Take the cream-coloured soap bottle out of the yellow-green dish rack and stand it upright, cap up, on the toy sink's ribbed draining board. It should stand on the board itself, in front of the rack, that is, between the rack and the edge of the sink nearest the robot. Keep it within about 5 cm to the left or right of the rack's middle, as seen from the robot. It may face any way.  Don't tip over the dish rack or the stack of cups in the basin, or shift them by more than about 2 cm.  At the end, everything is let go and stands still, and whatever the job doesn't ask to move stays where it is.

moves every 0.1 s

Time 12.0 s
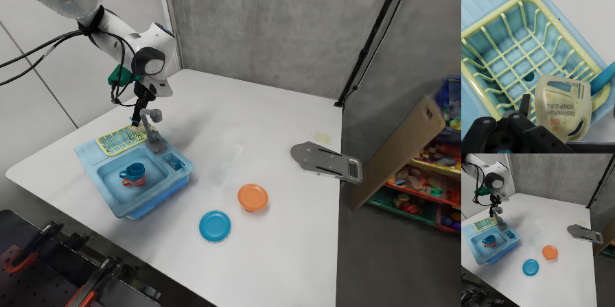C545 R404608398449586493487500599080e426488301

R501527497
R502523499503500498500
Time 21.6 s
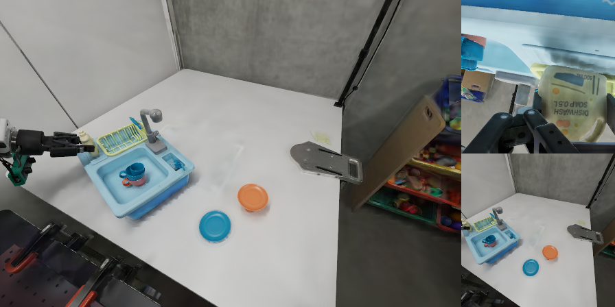C545 R380609365576546545442518579060e349472285

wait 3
R499503501
R499506501
R499508501
R499510501
R499513501
R499515501
R499517501
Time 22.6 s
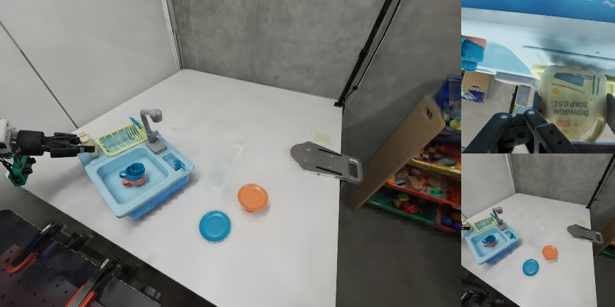C545 R380610364576546545442518579060e349472285

R499519501
R499519502
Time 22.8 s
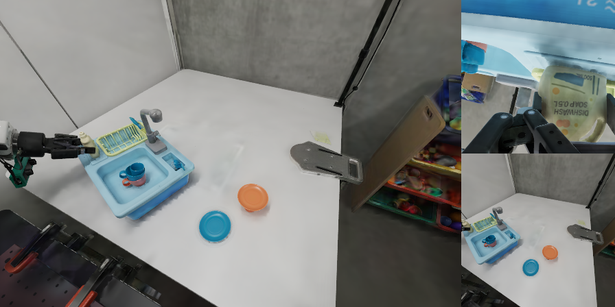C545 R381611364576546545442518579060e349473285

R498519503
R498517504
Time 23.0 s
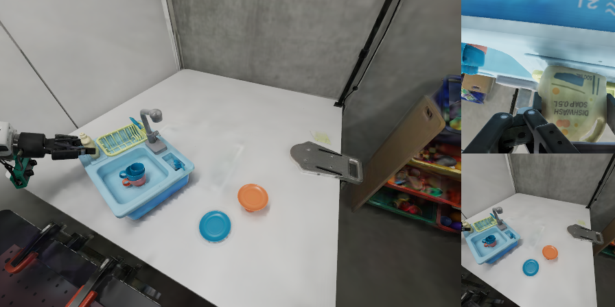C545 R381611364576546545442518579060e349473286

R500500500
hold
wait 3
